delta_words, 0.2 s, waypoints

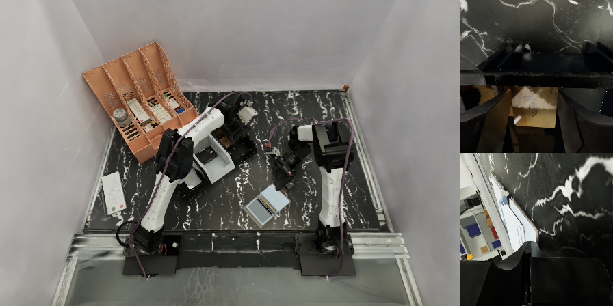R 171 949 409, -70 51 -50, 40 86 32, 0. L -9 916 630, 25 92 29, 61 9 -79, 53. Camera 962, -2 86 51, 100 2 0

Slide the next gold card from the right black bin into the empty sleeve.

R right 1 down 5 away 2 tipaway 2 ccw 1 L up 9 near 1 tipaway 0 close 4
